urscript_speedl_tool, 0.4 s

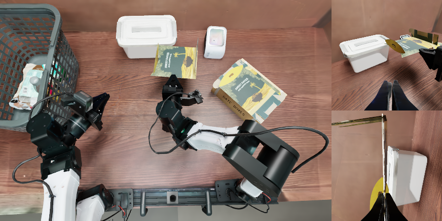R 28 620 339, 5 12 99, 3 99 -12, 1. L -184 547 232, 54 15 83, 84 -2 -55, 0. Camera 792, 0 94 33, 100 0 0

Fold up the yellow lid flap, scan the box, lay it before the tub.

speedl(in_tool([-0.115, 0.028, -0.075, -0.13, -0.29, -0.04]), a=5) # right
rq_move(255) # right
speedl(in_tool([0.000, 0.000, 0.000, 0.00, 0.00, 0.00]), a=5) # left
rq_move(255) # left
